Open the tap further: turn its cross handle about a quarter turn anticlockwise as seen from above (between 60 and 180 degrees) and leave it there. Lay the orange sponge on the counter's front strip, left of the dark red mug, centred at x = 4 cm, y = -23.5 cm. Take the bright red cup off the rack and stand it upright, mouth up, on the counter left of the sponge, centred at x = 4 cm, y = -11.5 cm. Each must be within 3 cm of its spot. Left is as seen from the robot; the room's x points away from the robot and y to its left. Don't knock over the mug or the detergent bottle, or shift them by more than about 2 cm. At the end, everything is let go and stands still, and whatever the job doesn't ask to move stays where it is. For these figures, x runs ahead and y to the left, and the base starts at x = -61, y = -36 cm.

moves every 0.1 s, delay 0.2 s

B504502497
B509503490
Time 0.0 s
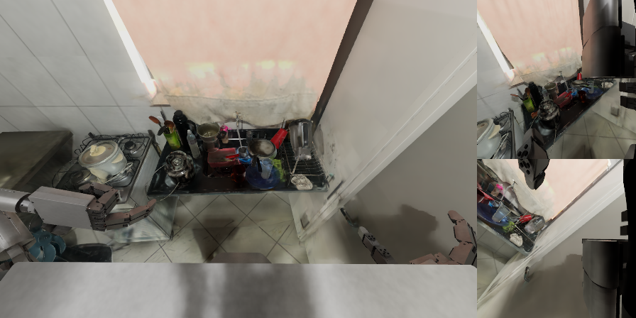C549 R611625282500537593400498501162e610618210 L388622318501532595595470509168e367614259 E500548

B513505484
B517506482
B518507479
B518508479
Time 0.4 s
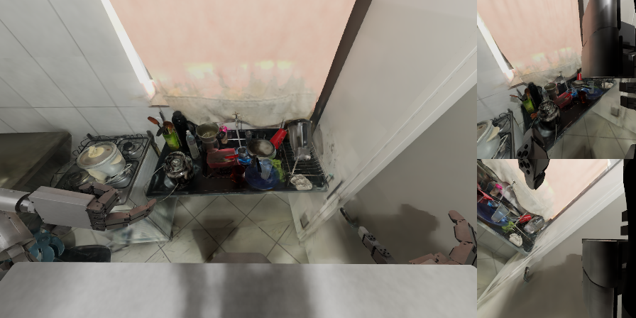C549 R611625282501537593400498501162e610618210 L389622320502532595595470508168e367614261 E500548

B518508479
B518508478
B518508478
B519508478
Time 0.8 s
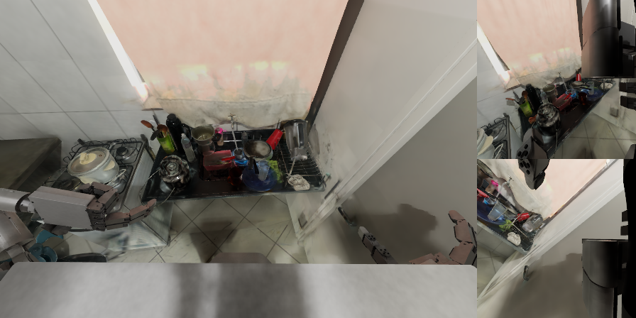C549 R613628287501537593400498501162e612621215 L391625324502532595595470508168e369616266 E500548

B519508478
B519508478
B518508478
B518507478
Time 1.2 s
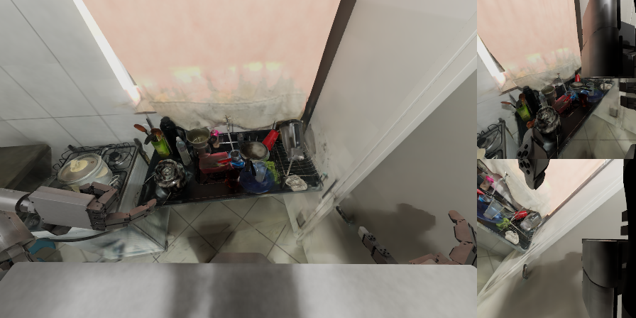C549 R615626286500537593400498501162e614619214 L392623323502532595595470508168e371614264 E500548

B518507478
B518507478
B518508478
B518508478
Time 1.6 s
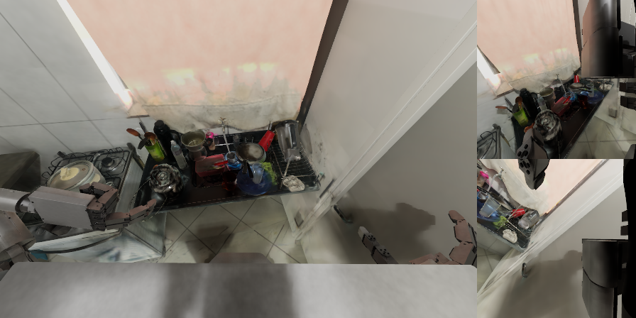C549 R610626289500537593400498501162e609618217 L387623325502532595595470509168e365614267 E500548

B518508479
B518508479
B518508478
B518508478
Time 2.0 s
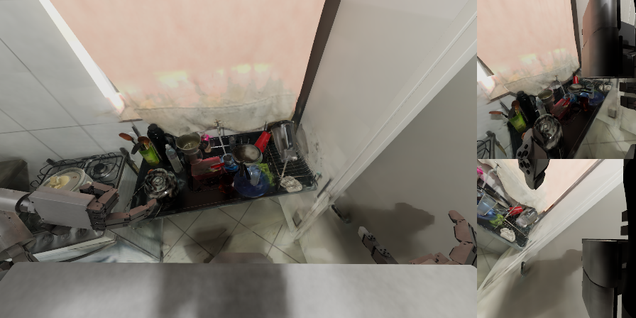C549 R614629287500537593400498501162e613622215 L391626323502532595595470509168e369618264 E500548

B518508478
B518508478
B518508478
B518508478
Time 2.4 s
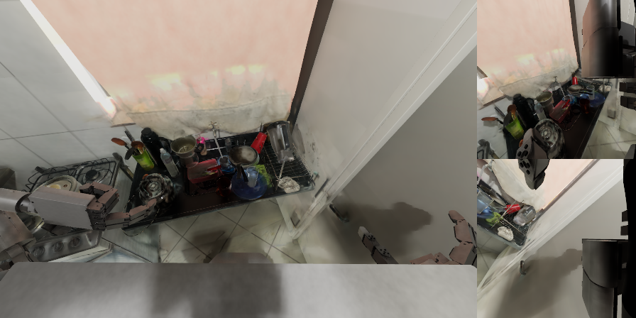C549 R612627288501537593400498502162e610620216 L389624325502532595595470508168e367616267 E500548

B518508478
B518508478
B518508478
B518508478
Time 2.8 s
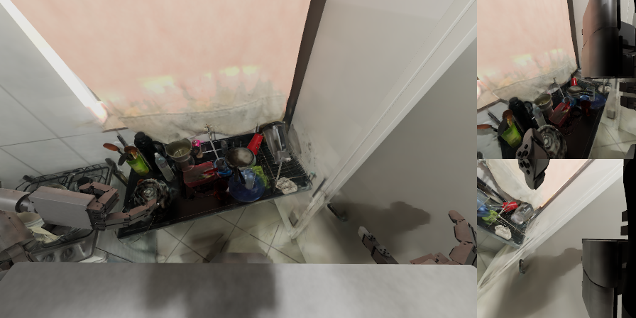C549 R613627286500537593400498501162e612620214 L390624323502532595595470508168e369615264 E500548

B518508478
B518508479
B518508478
B518508479
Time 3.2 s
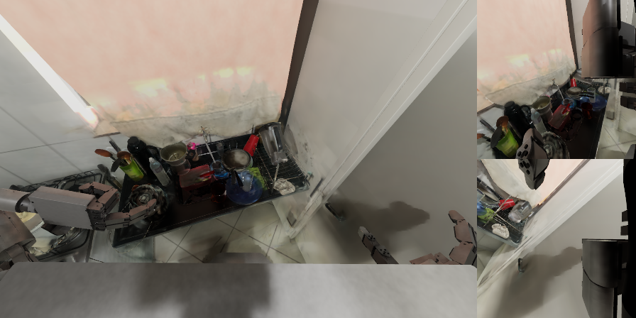C549 R612627288502537593400498502162e610620216 L390624328503532595595470507168e367615270 E500548

B518508478
B518508478
B518508478
B518508478
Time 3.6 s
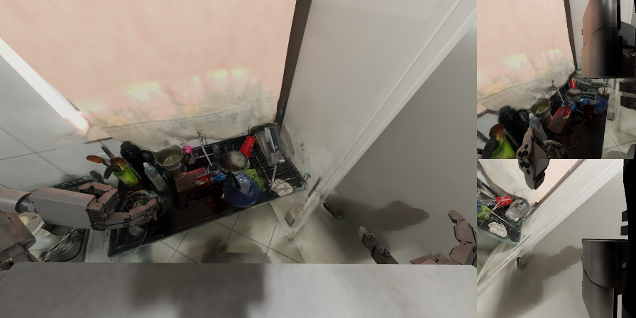C549 R608631285501537593400498502162e607623212 L386628322502532595595470508168e364619264 E500548

B518508478
B517508478
B517508478
B517508478
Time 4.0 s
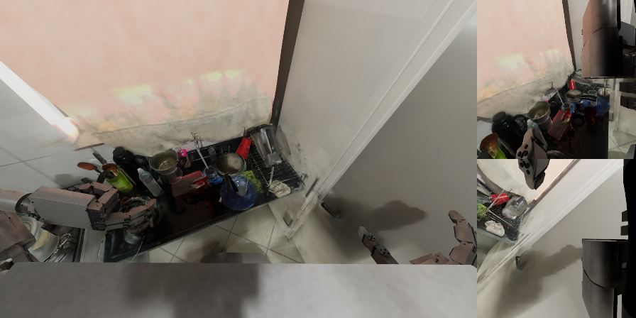C549 R613628287501537593400498501162e612621214 L390625324502532595595470508168e368616265 E500548

B518508478
B518508478
B518508478
B518508478
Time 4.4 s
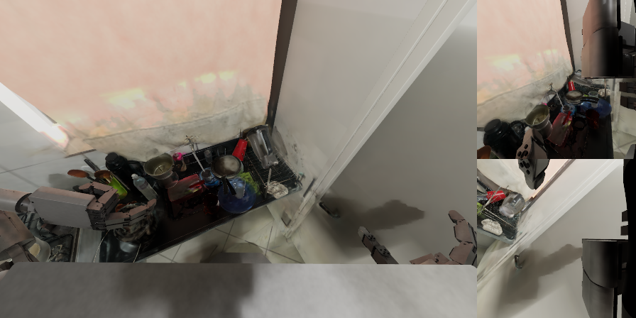C549 R611629286501537593400498501162e610622214 L389626324502532595595470508168e367617265 E500548

B518508479
B518507479
B518507479
B518507478
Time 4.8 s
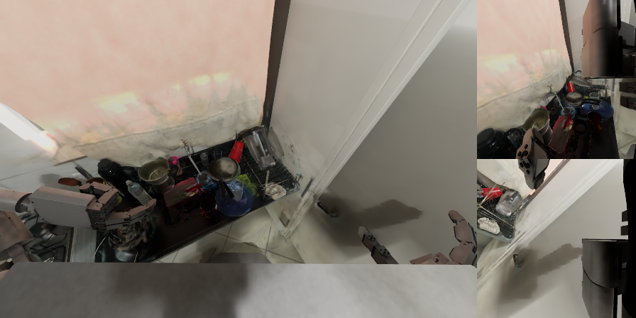C549 R612631285501537593400498502162e610624213 L389628323502532595595470508168e367619264 E500548

B518506478
B519506478
B519505478
B519505478
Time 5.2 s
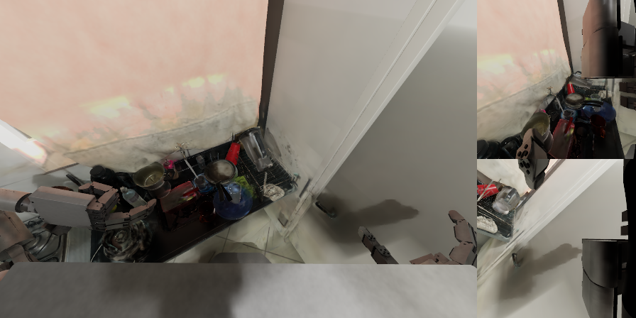C549 R610629286500537593400498501162e609622214 L387626323502532595595470508168e365617264 E500548

B519506478
B519506478
B519506478
B519506478
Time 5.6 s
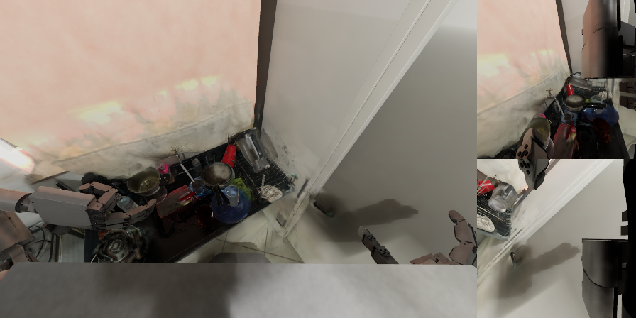C548 R612627286501537593400498502162e610620214 L389624324503532595595470508168e367616266 E500548

B519505478
B519505478
B519505478
B519506478
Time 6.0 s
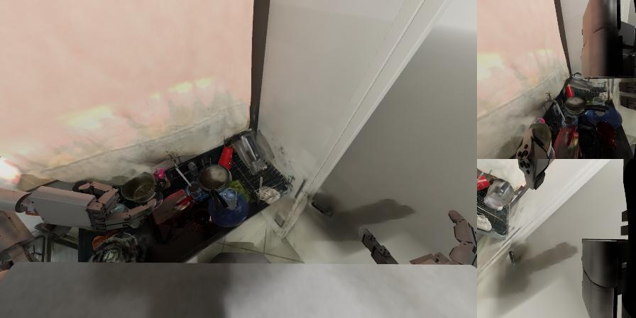C549 R611628285501537593400498502162e609621213 L388625323503532595595470508168e366616265 E500548

B519506479
B519506478
B519506478
B519506478
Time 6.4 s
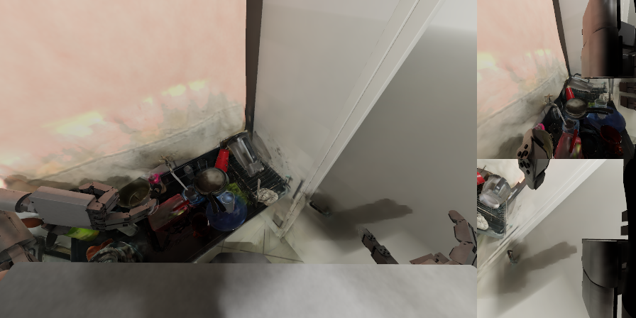C550 R612629285502537593400498502162e610622213 L390626324503532595595470507168e367618266 E500548

B519506478
B519506478
B519506479
B519505479
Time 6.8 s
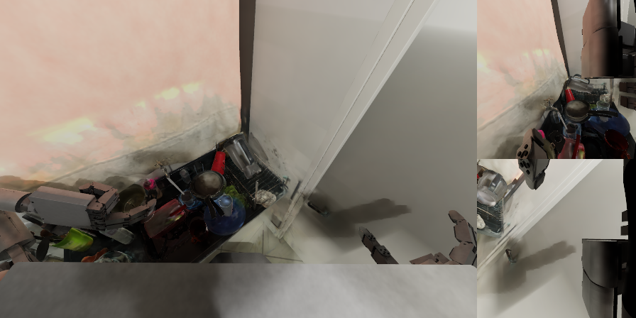C548 R613625291500537593400498501162e612618218 L390622326501532595595470509168e368613267 E500548

B519505478
B519506478
B514504484
B510503490
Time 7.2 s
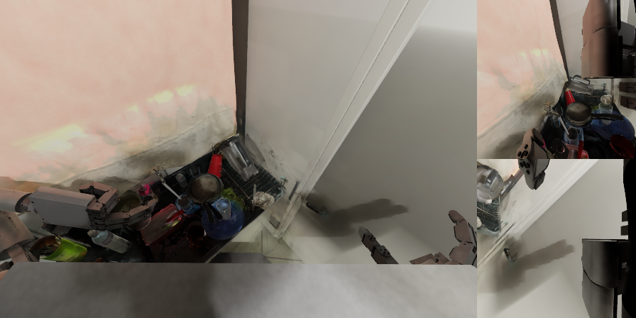C549 R611628285500537593400498501162e610621213 L389625322502532595595470508168e367616263 E500548

B506501494
hold
hold
hold
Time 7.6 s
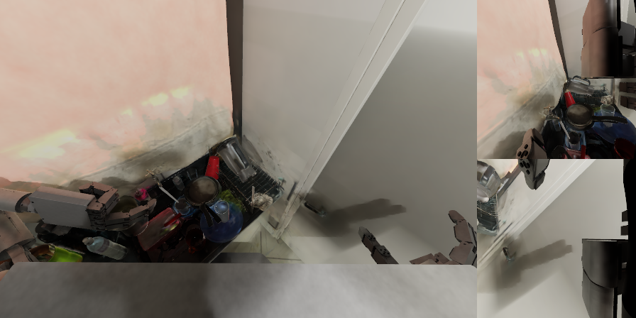C549 R614628288500537593400498501162e613621215 L391625323501532595595470509168e370616264 E500548

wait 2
L501504495499502501493
L502508491499503502493
L501509490499503502500
L501509489499503502500e486500482
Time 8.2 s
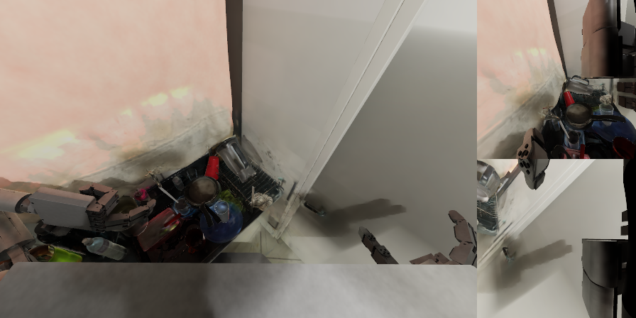C549 R614628288500537593400498500162e613621215 L391627321503533594595471507163e368617262 E500548

L502509489498503502500e483498479
L502510488498504503500
L501509489499504503500
L502508490498504502500
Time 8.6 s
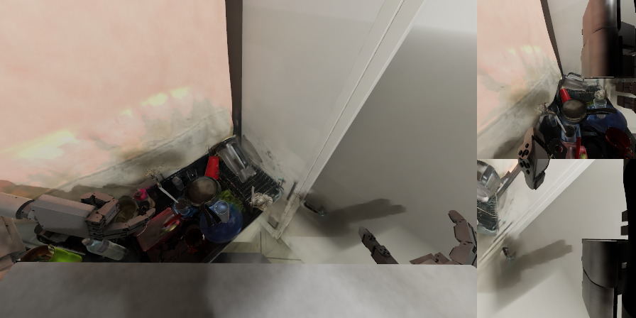C549 R614628288500537593400498500162e613621215 L392630316506535594597474503163e364617256 E500548

L501509490498503502500e486495484
L500509489499503502500e483494481
L501509487498504503500
L501510488498504503500
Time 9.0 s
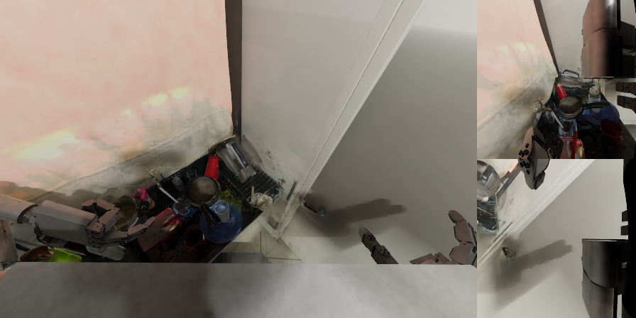C549 R614628288500537593400498500162e613621215 L392634311510537592597478498163e361616251 E500548

L500509489499504502500
L500509489499503502500e489494488
L501509489498503502500e488493487
L500509489498504502500
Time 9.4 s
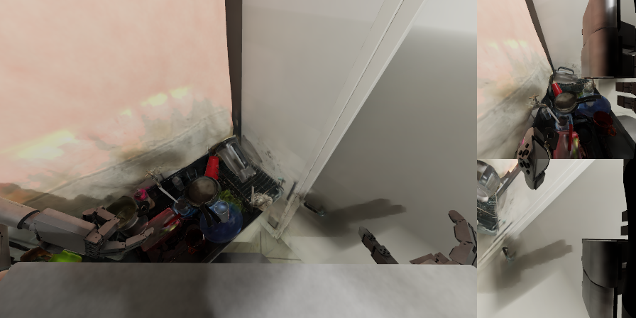C549 R614628288500537593400498500162e613621215 L393638307514538591598481494163e359615247 E500548

L500508489499504502500
L500508489498503503500
L500509489498503503500
L499509489499504502500e491493491
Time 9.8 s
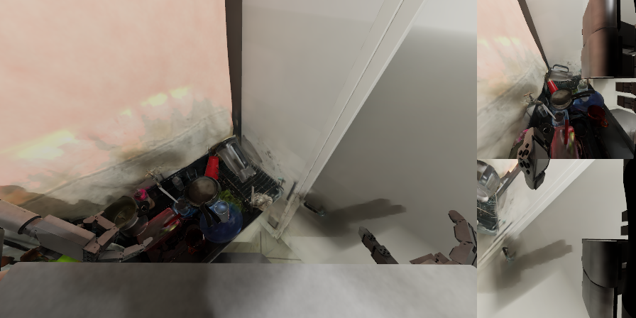C549 R614628288500537593400498500162e613621215 L393641302517541589598484488163e355613243 E500548

L499508489499504502500e489492491
L499509488498504503500
L500509489498504503500
L500508490499503502500
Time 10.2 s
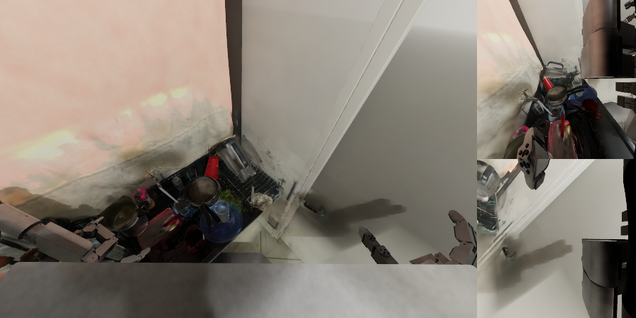C549 R614628288500537593400498500162e613621215 L393645298521544587598488483163e353612240 E500548

L499507490499503502494
L498508489498504503494
L498508489498504503500e492493494
L498508488498504502500e492493493
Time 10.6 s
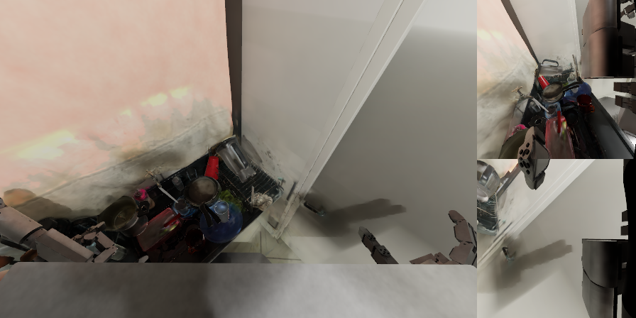C549 R614628288500537593400498500162e613621215 L392648293524546585597491478157e352611238 E500548

L498508488498504502500
L498508489499503503500
L498508489499504503500
L498507491499503502500
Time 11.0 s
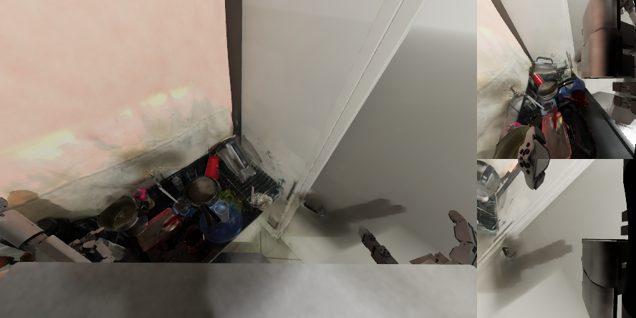C549 R614628288500537593400498500162e613621215 L392652288527549583596494472157e350609237 E500548

L498507491499503502500
L497507489498504502500
L497507488498504503500
L497508489498504503500
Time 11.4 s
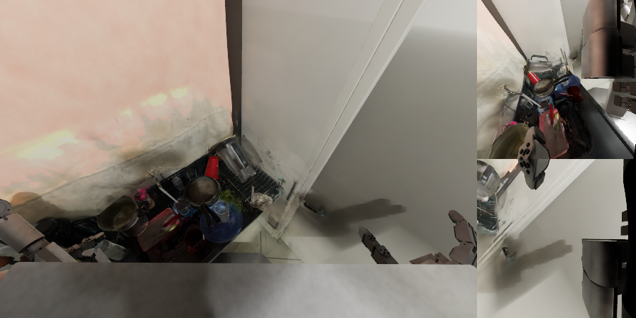C549 R614628288500537593400498500162e613621215 L390655284530551580594497467157e349608235 E500548

L497508489498504502500
L497507489499504502500e494493495
L497507489499504503500e494493496
L497506492499503502500
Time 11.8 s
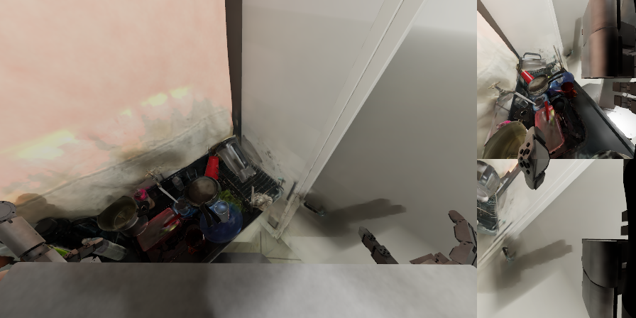C549 R614628288500537593400498500162e613621215 L389658279533554577592499461157e348607234 E500548

L497505492499503502500
L496506489498503503500
L495507489498504503500
L495507489498504503500
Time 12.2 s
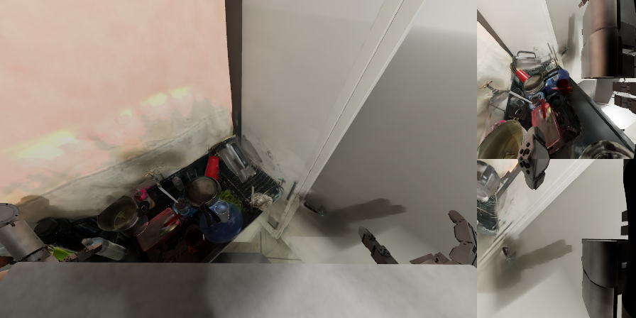C549 R614628288500537593400498500162e613621215 L388661275534557574590502457157e346605233 E500548

L496507489498504503500
L496507489499504502500
L495507490499504502500
L494507489498504503495
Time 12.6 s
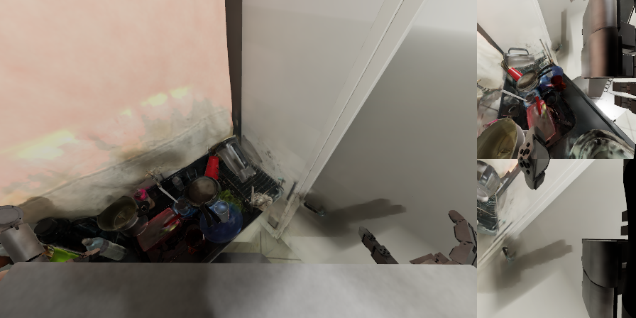C549 R614628288500537593400498500162e613621215 L386664270537560571587504451157e345603232 E500548

L494506489498505503495
L494506489498505503500
L494507490498504503500
L494507490498504503500
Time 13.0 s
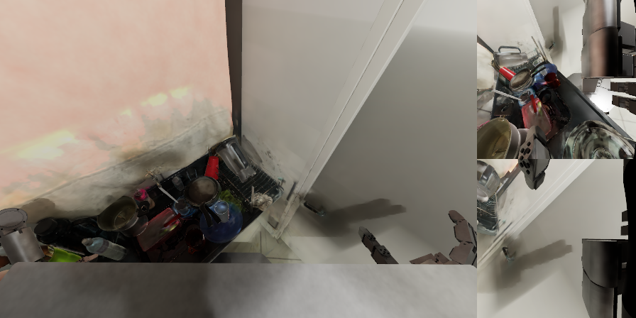C549 R614628288500537593400498500162e613621215 L383667266539564566583507445153e344602231 E500548

L494506489499505503500
L496505491499504502500
L495505491498503502500
L493505491498504503500
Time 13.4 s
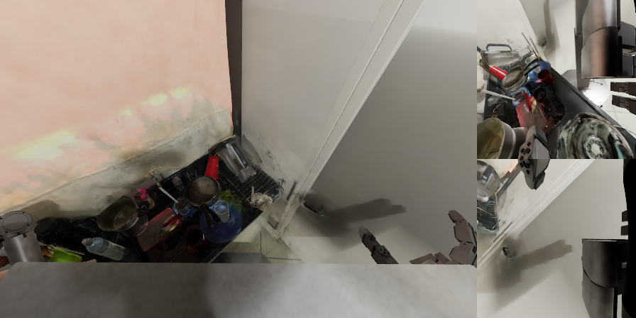C549 R614628288500537593400498500162e613621215 L381669261540567562579509439153e343600231 E500548

L492505491498505503500
L493505490499505503500
L493506490499505504500
L492506489498505503500
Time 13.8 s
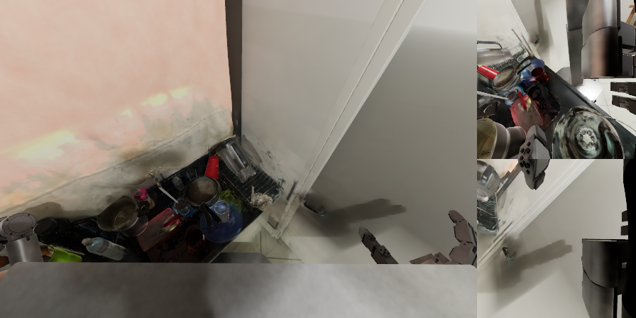C549 R614628288500537593400498500162e613621215 L378671257541570558574511434153e342599231 E500548

L495503494499503501500
L495503494499503502500
L493504491498504503500
L491505491498505504500
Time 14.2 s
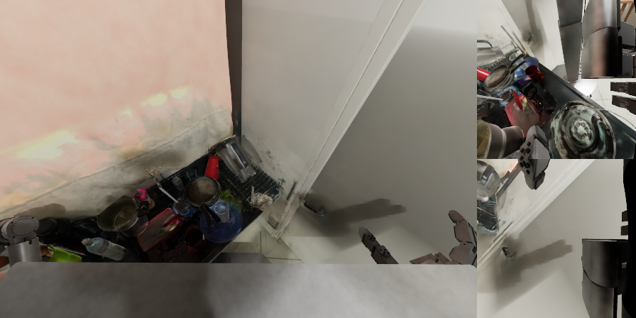C549 R614628288500537593400498500162e613621215 L375673254542573554570512429153e341598231 E500548

L491505491498505504500
L491504491498505503500
L493504492498504502500
L492504493498504503495
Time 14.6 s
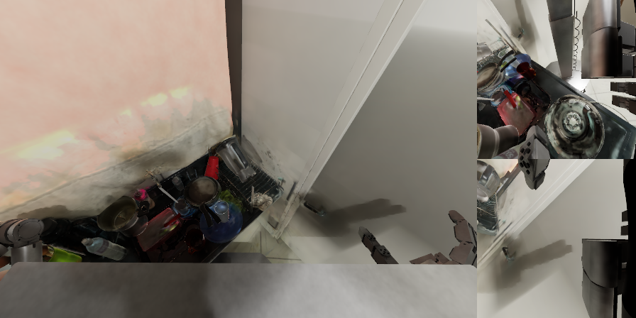C549 R614628288500537593400498500162e613621215 L371675250542577548563513424153e341597232 E500548

L490504492498506504495
L490503492498506504500
L490503492498505503500
L490504492498506503500
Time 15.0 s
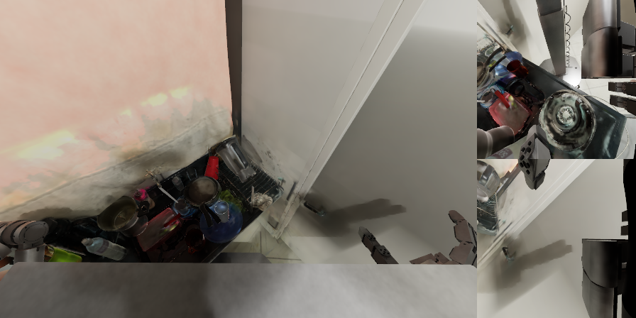C549 R614628288500537593400498500162e613621215 L367677246541580543557514419149e341596233 E500548

L494503495499504503500
L494502496499503503500
L489502493498505503500
L488503493498506503500
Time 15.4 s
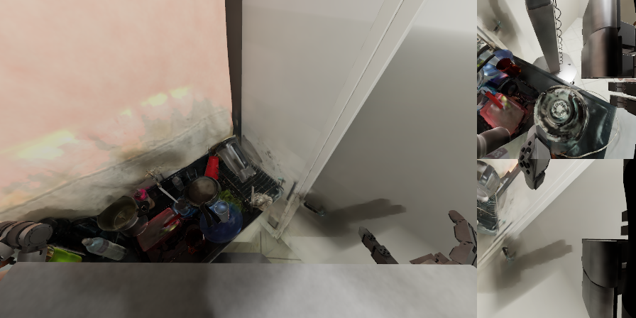C549 R614628288500537593400498500162e613621215 L363678244540583538550515415149e340596233 E500548

L489503493498506504500
L490502494498506504500
L490502495498506504500
L488502495498506504500
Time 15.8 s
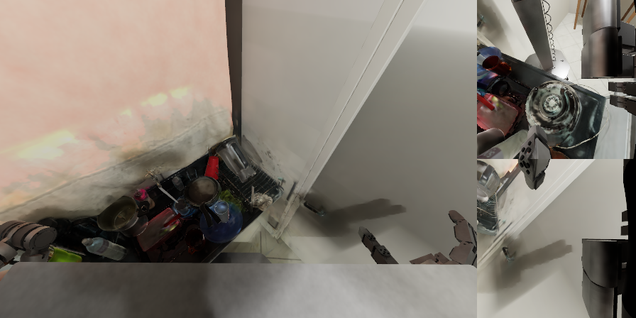C549 R614628288500537593400498500162e613621215 L358679241539587532541515410149e341596234 E500548

L488501495497506504500
L488501495497506504500
L492501497499505503500
L491501497498506503495
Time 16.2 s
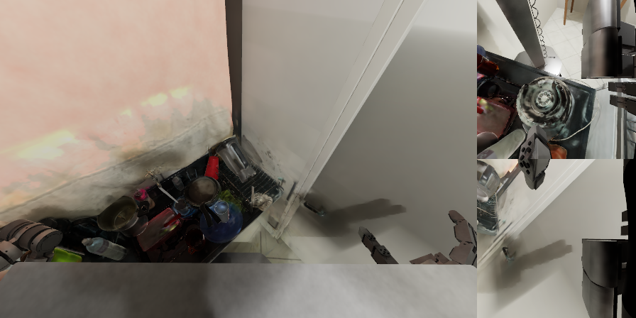C549 R614628288500537593400498500162e613621215 L353680239536590525531514406149e341597235 E500548

L488501496497507504495
L487500497498507505500
L487500497498507505500
L493500498498504502500
